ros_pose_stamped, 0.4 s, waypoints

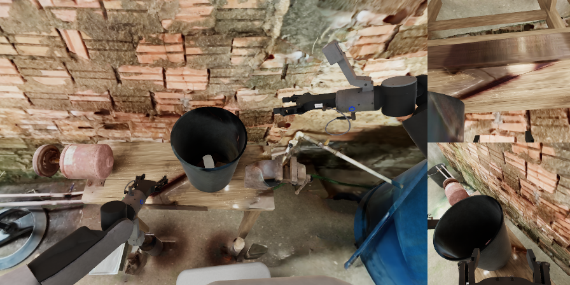R 541 -181 354, 40 77 -50, 75 -59 -31, 70. L 468 239 93, 75 -17 -65, 21 98 -1, 70. Camera 119 54 837, 54 -5 -84, -9 -100 0
right_pose: {position: {x: 0.5412, y: -0.1815, z: 0.3536}, orientation: {x: -0.810, y: -0.308, z: -0.372, w: 0.332}}
right_gripper: {position: 0.0704}
left_pose: {position: {x: 0.4677, y: 0.2388, z: 0.0933}, orientation: {x: 0.096, y: 0.902, z: -0.048, w: 0.418}}
left_gripper: {position: 0.0704}

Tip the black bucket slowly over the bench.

right_pose: {position: {x: 0.5807, y: -0.0439, z: 0.2938}, orientation: {x: -0.875, y: -0.331, z: -0.267, w: 0.232}}
left_pose: {position: {x: 0.4679, y: 0.2387, z: 0.0936}, orientation: {x: 0.096, y: 0.902, z: -0.047, w: 0.419}}
